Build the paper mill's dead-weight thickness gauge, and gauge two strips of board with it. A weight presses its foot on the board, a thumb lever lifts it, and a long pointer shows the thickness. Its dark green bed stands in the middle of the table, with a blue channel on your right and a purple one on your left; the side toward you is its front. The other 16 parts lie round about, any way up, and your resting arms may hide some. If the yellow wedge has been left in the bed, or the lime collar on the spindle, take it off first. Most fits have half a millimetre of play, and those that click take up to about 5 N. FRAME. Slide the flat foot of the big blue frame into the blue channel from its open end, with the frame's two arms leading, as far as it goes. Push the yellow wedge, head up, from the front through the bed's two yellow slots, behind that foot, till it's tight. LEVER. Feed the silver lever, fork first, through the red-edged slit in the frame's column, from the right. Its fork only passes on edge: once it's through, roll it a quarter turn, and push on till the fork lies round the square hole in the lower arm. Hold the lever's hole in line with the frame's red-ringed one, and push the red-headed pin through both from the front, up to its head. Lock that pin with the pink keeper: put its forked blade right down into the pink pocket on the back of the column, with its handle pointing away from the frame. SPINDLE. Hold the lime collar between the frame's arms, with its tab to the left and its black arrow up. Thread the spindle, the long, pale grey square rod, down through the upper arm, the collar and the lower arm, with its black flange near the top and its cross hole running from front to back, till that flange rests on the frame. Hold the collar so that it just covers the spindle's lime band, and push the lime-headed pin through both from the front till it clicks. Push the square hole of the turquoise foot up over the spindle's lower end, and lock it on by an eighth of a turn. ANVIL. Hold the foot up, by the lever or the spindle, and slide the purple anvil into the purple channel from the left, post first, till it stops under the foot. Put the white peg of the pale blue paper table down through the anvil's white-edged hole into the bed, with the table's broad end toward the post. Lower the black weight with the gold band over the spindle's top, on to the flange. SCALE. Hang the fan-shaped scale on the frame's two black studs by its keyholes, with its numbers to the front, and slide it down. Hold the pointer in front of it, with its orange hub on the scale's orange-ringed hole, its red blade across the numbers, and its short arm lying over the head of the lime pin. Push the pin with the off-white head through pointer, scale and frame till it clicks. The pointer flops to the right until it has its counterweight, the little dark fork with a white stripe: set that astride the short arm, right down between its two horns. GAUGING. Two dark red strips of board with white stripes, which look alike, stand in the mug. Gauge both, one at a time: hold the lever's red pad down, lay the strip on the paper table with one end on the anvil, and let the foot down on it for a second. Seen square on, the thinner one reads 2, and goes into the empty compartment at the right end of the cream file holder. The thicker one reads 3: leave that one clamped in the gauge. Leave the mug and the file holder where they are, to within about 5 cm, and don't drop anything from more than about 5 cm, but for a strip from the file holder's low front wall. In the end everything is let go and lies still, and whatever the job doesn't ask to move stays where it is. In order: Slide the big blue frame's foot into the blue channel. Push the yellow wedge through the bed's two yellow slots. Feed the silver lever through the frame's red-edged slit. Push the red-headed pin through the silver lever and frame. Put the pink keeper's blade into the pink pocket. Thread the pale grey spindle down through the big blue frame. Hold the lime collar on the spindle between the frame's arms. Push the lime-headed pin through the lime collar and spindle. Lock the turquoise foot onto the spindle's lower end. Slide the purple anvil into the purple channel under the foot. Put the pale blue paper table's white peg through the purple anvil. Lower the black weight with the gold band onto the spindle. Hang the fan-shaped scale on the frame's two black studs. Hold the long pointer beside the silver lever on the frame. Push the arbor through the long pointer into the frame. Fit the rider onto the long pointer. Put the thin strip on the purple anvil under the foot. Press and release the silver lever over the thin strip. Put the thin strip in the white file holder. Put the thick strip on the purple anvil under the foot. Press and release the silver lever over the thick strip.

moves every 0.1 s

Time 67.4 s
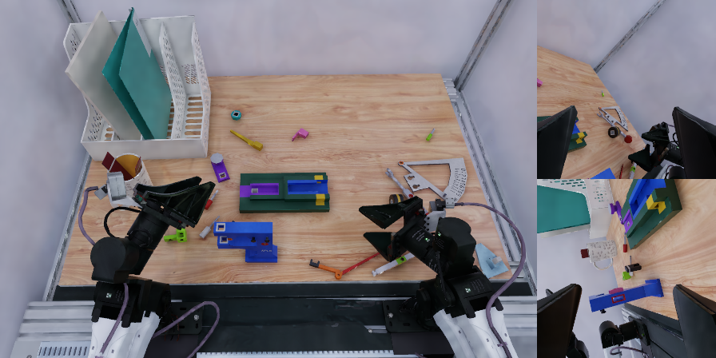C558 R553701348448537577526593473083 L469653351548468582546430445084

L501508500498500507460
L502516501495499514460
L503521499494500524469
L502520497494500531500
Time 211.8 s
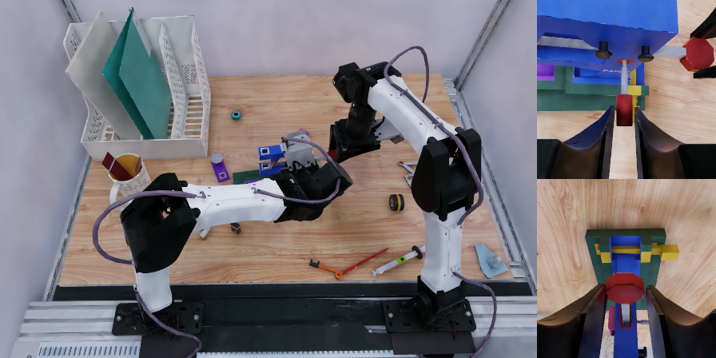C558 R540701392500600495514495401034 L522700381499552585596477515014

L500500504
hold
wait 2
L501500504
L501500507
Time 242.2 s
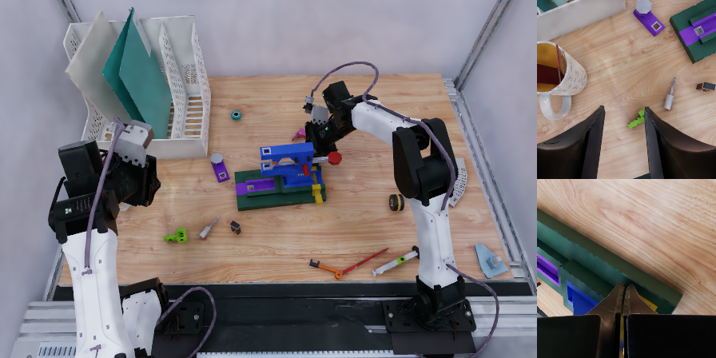C558 R524726403444583508580552529000 L439674363523557579594507468032

R506513484492499497500
R506513484492499496500
R506513484492499496500
R506513484492499496500
R506513484492499496500
R506513484492499496500
R506513484492499496500
R500500500500500500500
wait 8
R500499502
R501497504498500499500
R500494509
R500491513
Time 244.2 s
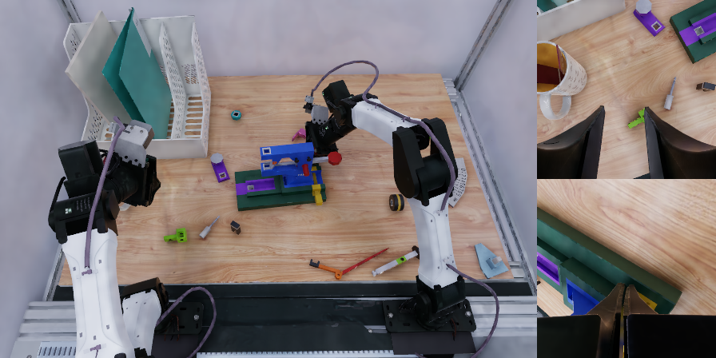C558 R525725402445583506581551529000 L439674363523557579594507468032

R498489521500500500500
R495487528503500502500
R494484536511499504500
R493481543518498507500
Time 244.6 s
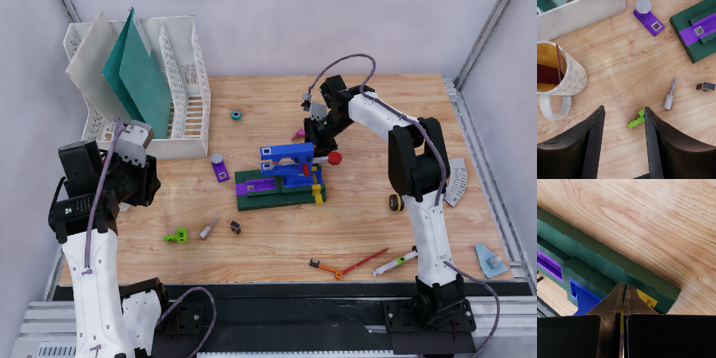C558 R525724403447585502582550528000 L439674363523557579594507468032

R494480549527496509540
R495478557534494511540
R497476563542492512540
R501475564547491511515
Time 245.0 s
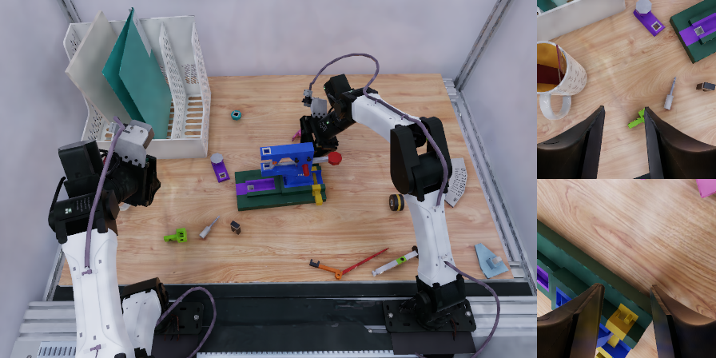C558 R526727409443582510577549540044 L439674363523557579594507468032

R503468562551491512510
R503460564555491511505
R505462561554491510500
R506462559553492508500
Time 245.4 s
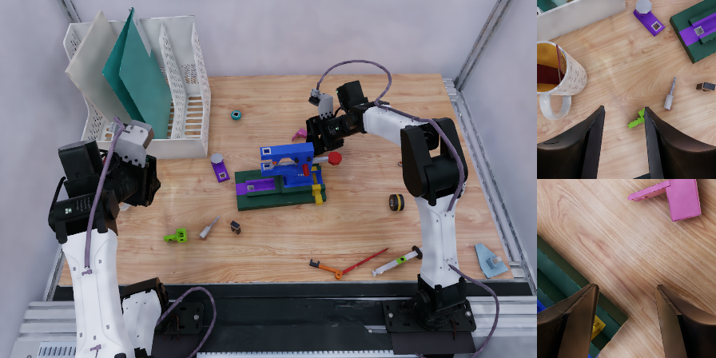C558 R530728416436572528570539560051 L439674363523557579594507468032

R506463554551493507500
R507464548549494506500
R507466543545495505500
R508467540542496504500
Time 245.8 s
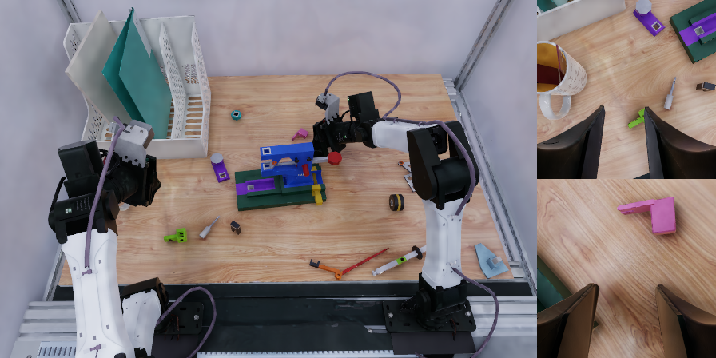C558 R533728420431559542564522573051 L439674363523557579594507468032

R508469537537498503500
R508471533533499503500
R507473530528500503500
R507475528524501503500
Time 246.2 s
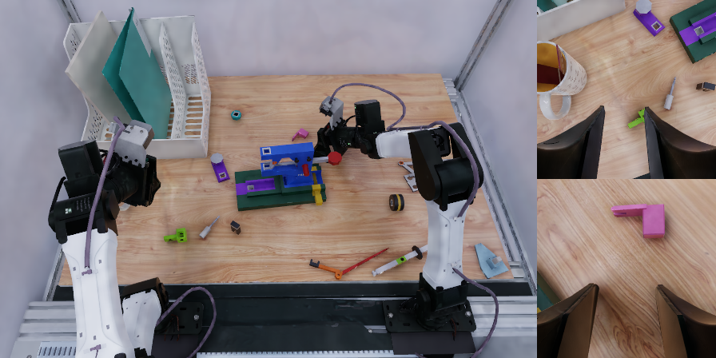C558 R534729422429551549561510579051 L439674363523557579594507468032

R504477528520502502500
R501480528517503502500
R496482529514503502500
R491484530513502503500
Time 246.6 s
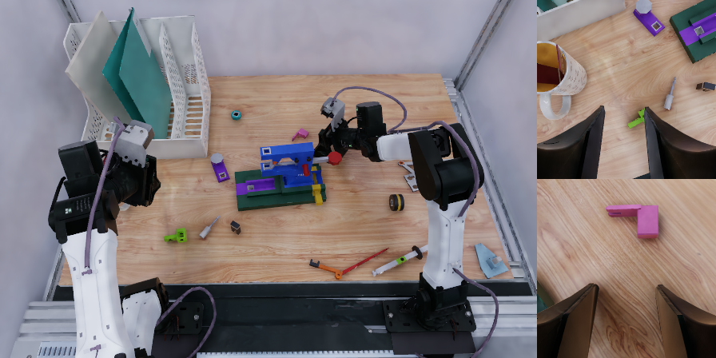C558 R535729423429549551561506579051 L439674363523557579594507468032

R491484529513502503500
R493484529512502503500
R493484527511502503500
R494484526511502503500
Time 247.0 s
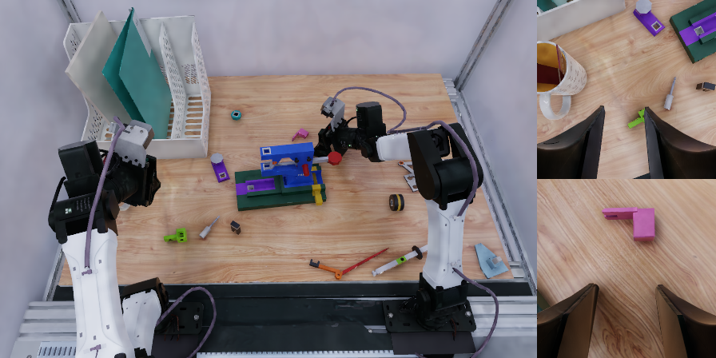C558 R535729424429548552561505579051 L439674363523557579594507468032

R493484526511502503500
R494484526511502503500
R494484524510501503500
R494484518509501503500
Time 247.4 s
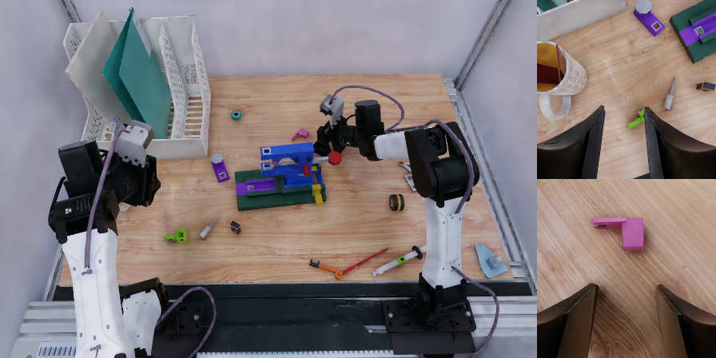C558 R535729428430546555562502578051 L439674363523557579594507468032

R495484512507500503500
R496484509506500503500
R497485507505500502500
R498488505504499502500
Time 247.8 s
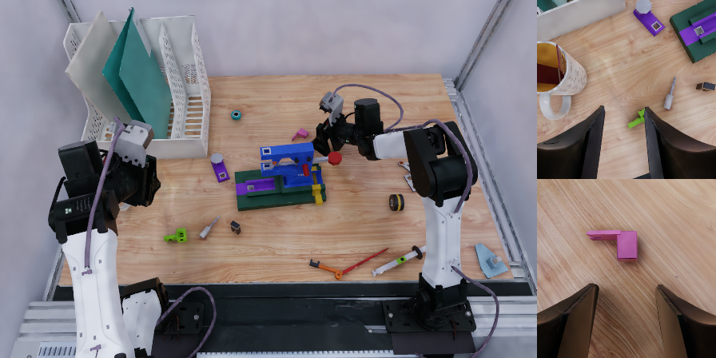C558 R534727430430543557563500578051 L439674363523557579594507468032

R499491503503499501500
R499494501
R499495500
R500496499
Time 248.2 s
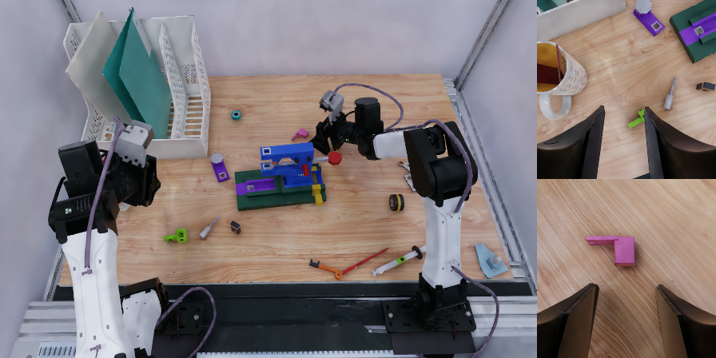C558 R533726431429541557563499578051 L439674363523557579594507468032

R500496499
R500497499
R500497499
R500497499
R501497500
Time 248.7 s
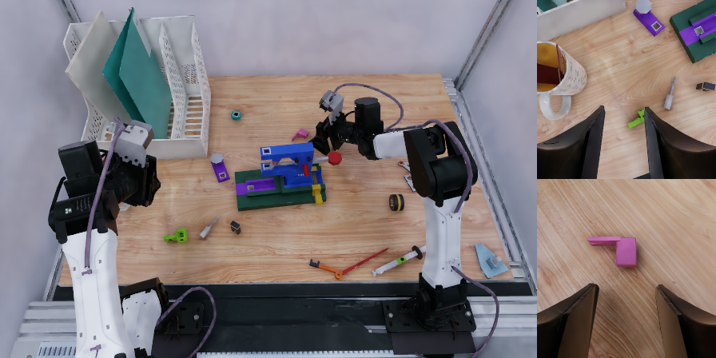C558 R533726431429541557562500578051 L439674363523557579594507468032

R501497500
R501497500
R501497500
R501497500
R501498500
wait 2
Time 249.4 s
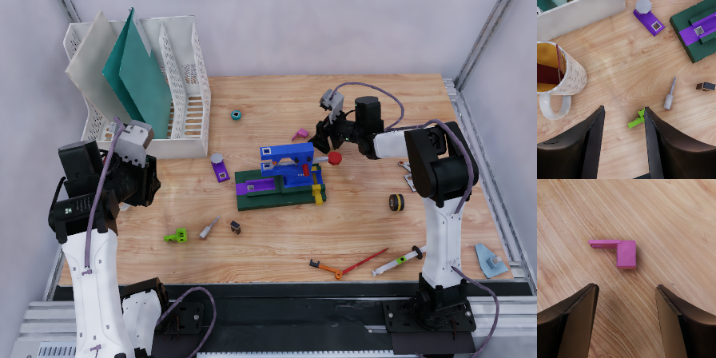C558 R533725431428540557562499578051 L439674363523557579594507468032

R501502499
R501502499
R497503503
R493503507500501499500
R489505511
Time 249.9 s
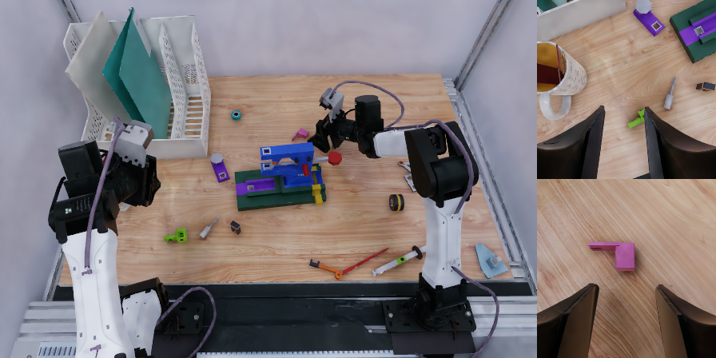C558 R533723432428540557562499578051 L439674363523557579594507468032

R486508511
R487516507
R490527504495502499500
R493534502494502499500
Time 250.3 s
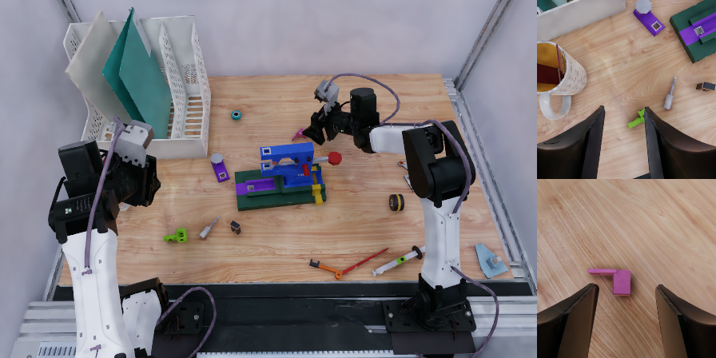C558 R529719435427536558561495579051 L439674363523557579594507468032

R494535502494502499500
R494531502494502499500
R493527502495502499500
R494526502496502499500
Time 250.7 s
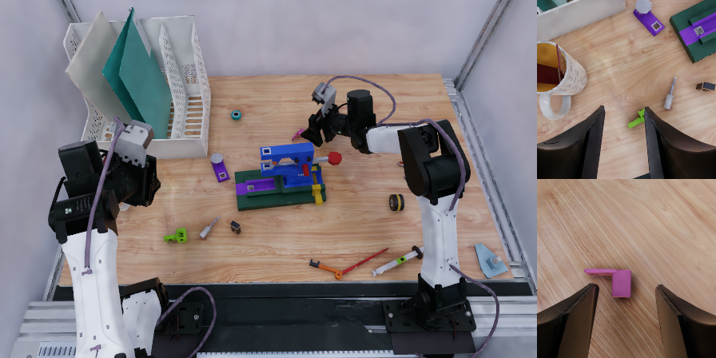C558 R528722436428538558561496579051 L439674363523557579594507468032

R495527500495502499500
R497528499495502499500
R498526499495502499500
R498524499496502499500
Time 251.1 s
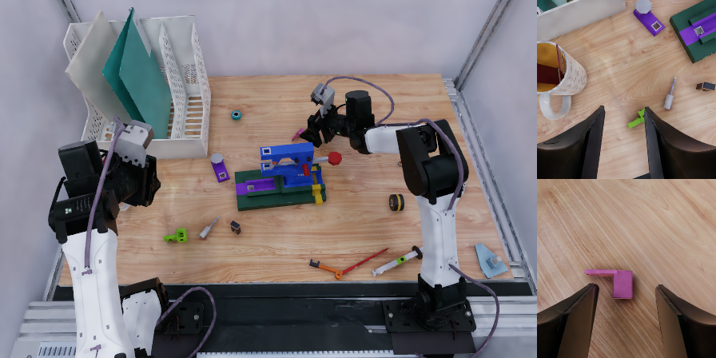C558 R527723436428538558561496579051 L439674363523557579594507468032

R498523499496502499500
R498523499496502500500
R498521499496501500500
R498513500
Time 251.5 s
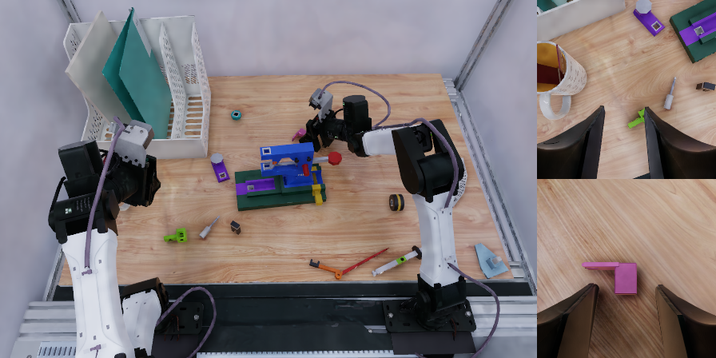C558 R527729435429541557562499578051 L439674363523557579594507468032

R499502502
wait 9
R500498499
R501496498
R501495499
R501494499
R500497499
R500499500
hold
hold
hold
hold
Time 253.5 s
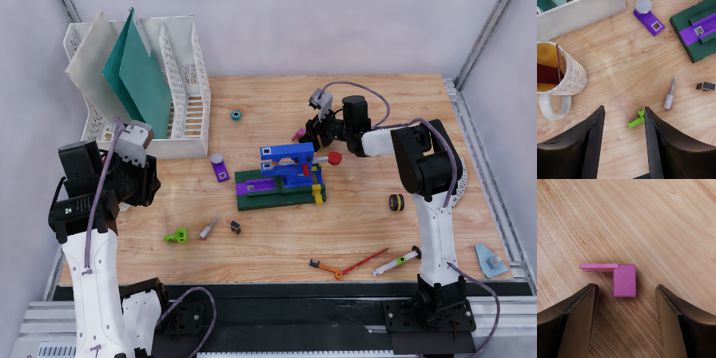C558 R527729436429541557562499578051 L439674363523557579594507468032

R500499499500500500460
R500499499500500500460
R500499499500500500460
R500499499500500500481
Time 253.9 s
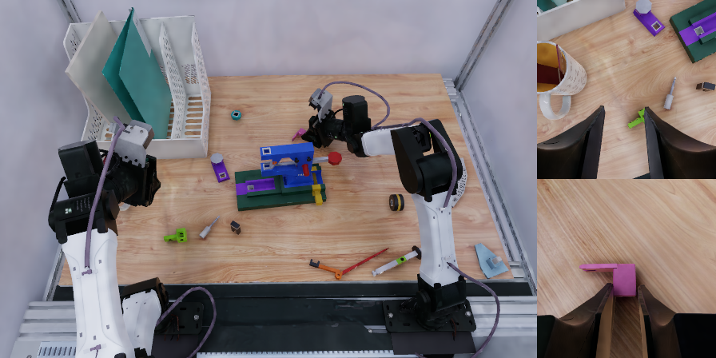C558 R527729436429541557562499578019 L439674363523557579594507468032

R500499499500500500481
R500499499500500500481
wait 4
R501496497498500499490
R502493495496501499490
R503481493495501499490
R505469490494501499490
R513460481491501500490
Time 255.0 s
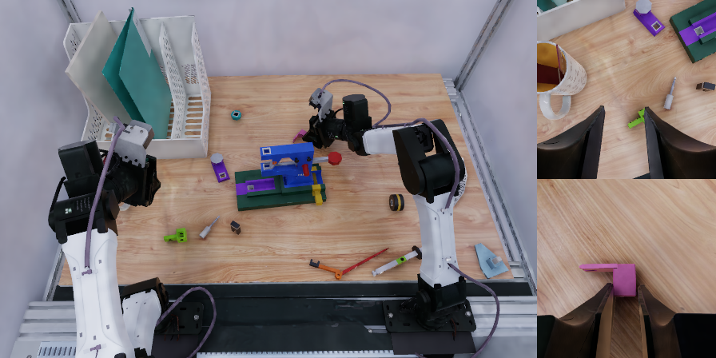C558 R527728434429544555562502578019 L439674363523557579594507468032

R519453475489502501490
R529450463484504502490
R536455449477506502490
R541463442471508502490
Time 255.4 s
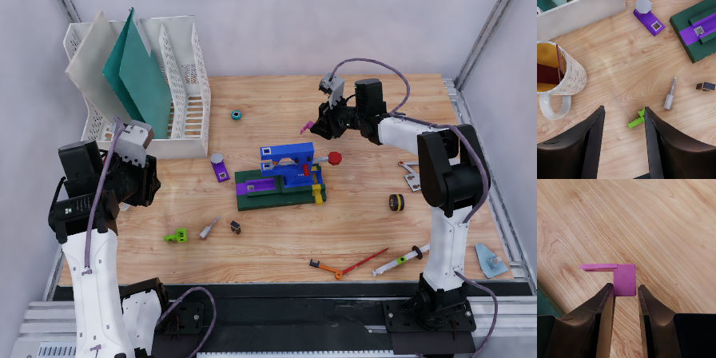C558 R533710427431548554565509576019 L439674363523557579594507468032

R539469440468508502490
R533474442466508502490
R528476443466508502490
R525472448467509503490
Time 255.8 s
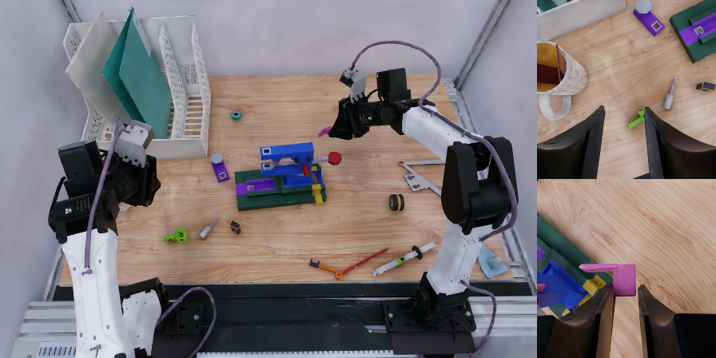C558 R543701413435561546571527565019 L439674363523557579594507468032

R523466451468510503490
R522463453468511503490
R520463453468512502490
R518467452466513502490
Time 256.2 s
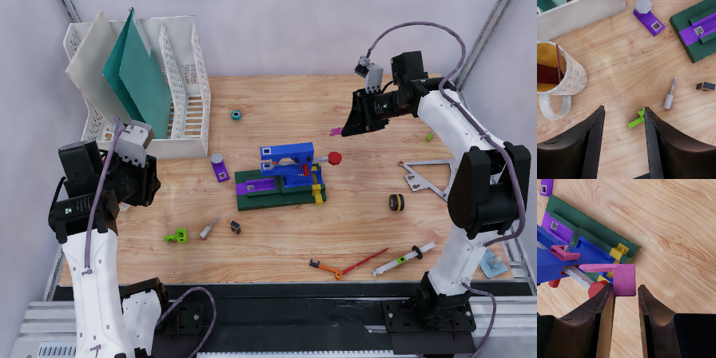C558 R549691405439570537577541549019 L439674363523557579594507468032

R517469451464515501490
R515472453463516500490
R514477456462518499490
R512488458460519497490
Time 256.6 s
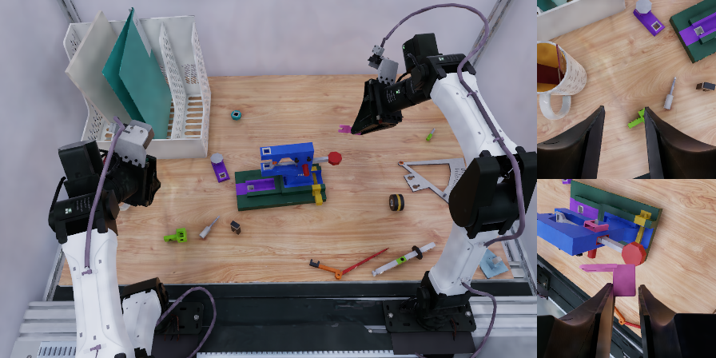C558 R552679395443577527581551528019 L439674363523557579594507468032

R510498459457521496490
R506508461455523494490
R503512461455525493490
R498523460455527491490
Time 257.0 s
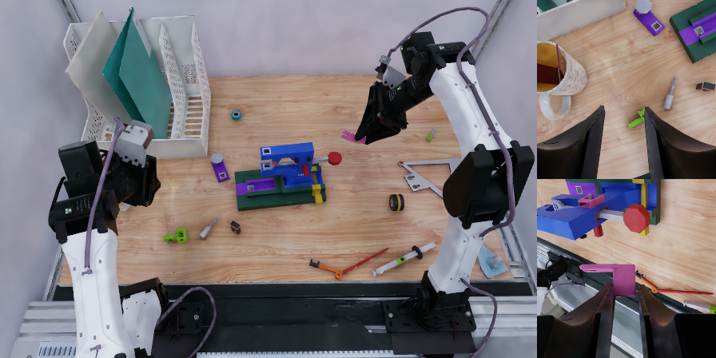C558 R553679388450586510586551493019 L439674363523557579594507468032

R493532458454528490490
R487547454456527489490
R485561450456526488490
R486567450461524488490
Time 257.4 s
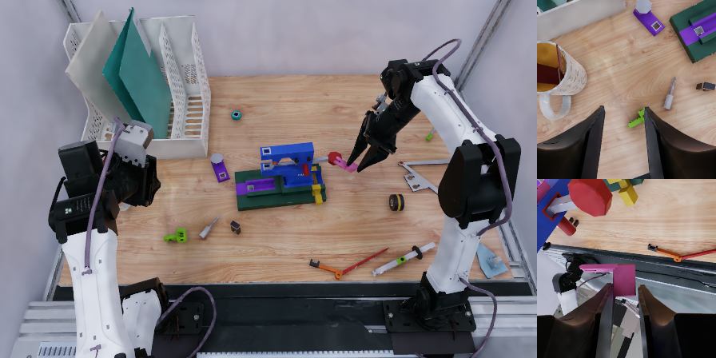C558 R549692374459590484585531457019 L439674363523557579594507468032

R486564455469521488490
R488560460476517490490
R489556462481514491490
R491547467486510493490
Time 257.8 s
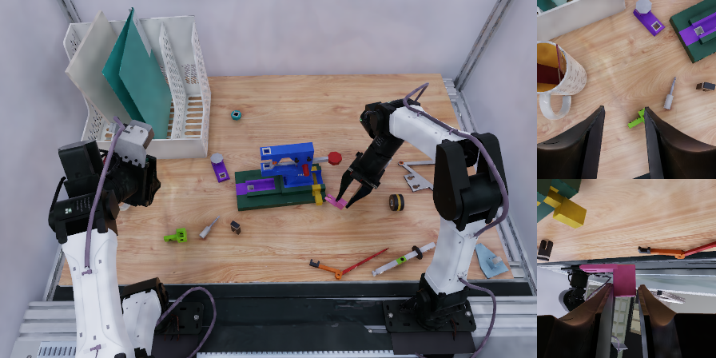C558 R544710362465588468580510441019 L439674363523557579594507468032

R493541470488508494490
R496530475490505495490
R499523477490504496490
R501514481491502496490
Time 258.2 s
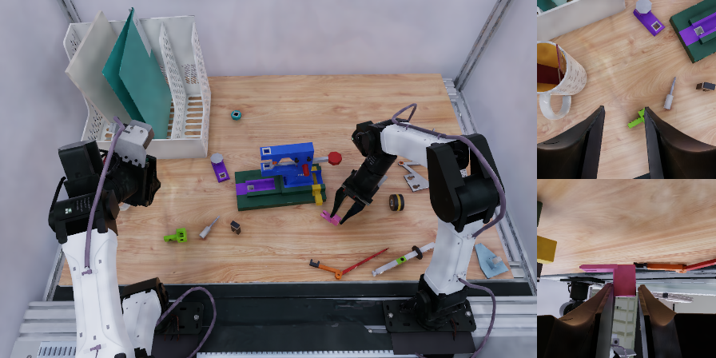C558 R542719357466588466578506437019 L439674363523557579594507468032

R503509484491502497490
R504506485491501497490
R505505485491501497490
R505505484491501497490
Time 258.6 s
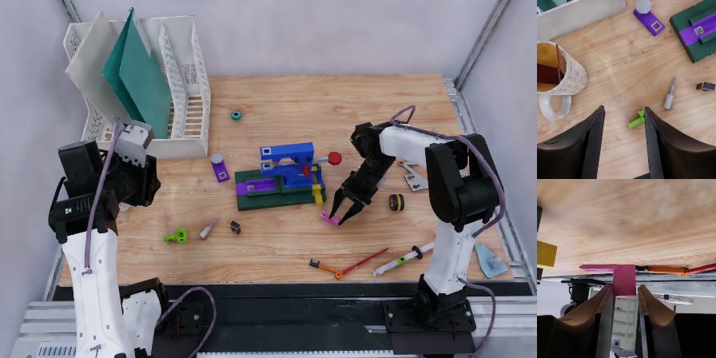C558 R542720357466588466578506437019 L439674363523557579594507468032

R505504483491501497490
R505504484491501497490
R504502487493501498490
R503499491495501498490
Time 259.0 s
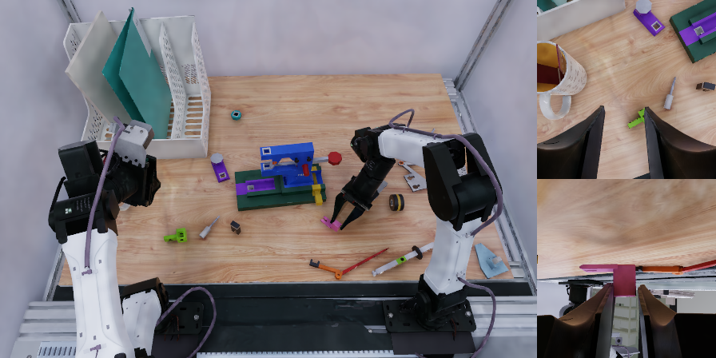C558 R543721354467586461577501436019 L439674363523557579594507468032

R502498495497500499490
R501498498
hold
hold
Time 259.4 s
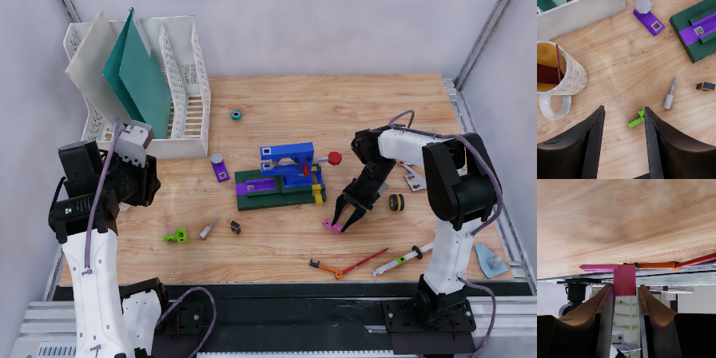C558 R543721352468585459577498436019 L439674363523557579594507468032

R500499502
R500499502
R500499502
R500499502
R500499502
R499499502
R499499502
R500500502
R500503503501501500490
R500507504
R501510504502502499490
R501512505502502499490
R501512504502502499490
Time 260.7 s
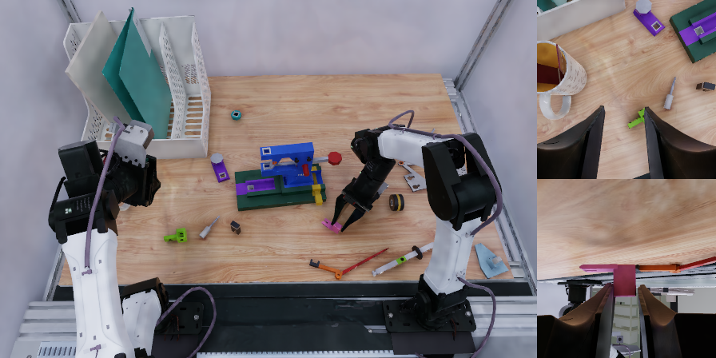C558 R543721353468586460577499436019 L439674363523557579594507468032

R502514502
R502516501
R502515500
R502512500
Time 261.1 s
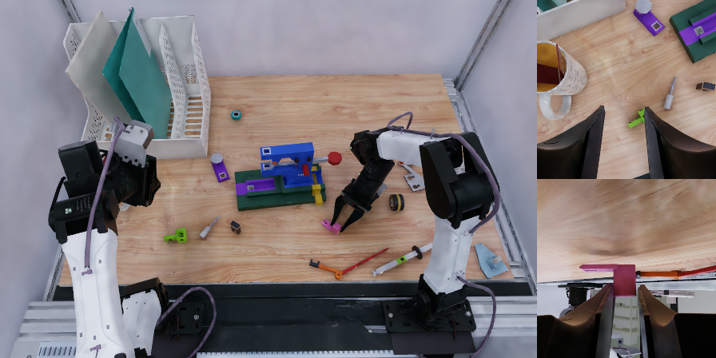C558 R543724354468586461577499436019 L439674363523557579594507468032

R502509500
R502507500
R502507500
R503507499
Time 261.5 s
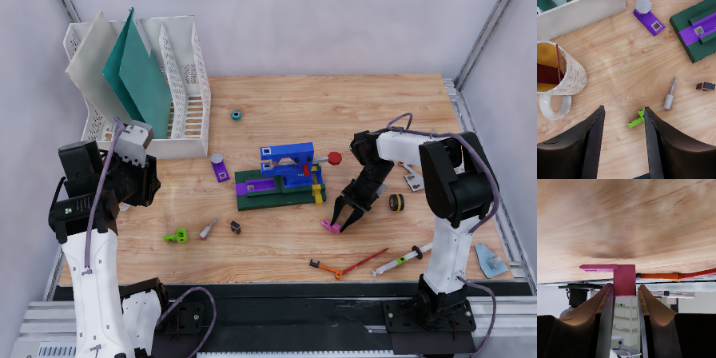C558 R543724354468586461577499436019 L439674363523557579594507468032

R502506499
R501505499
R500503501
hold
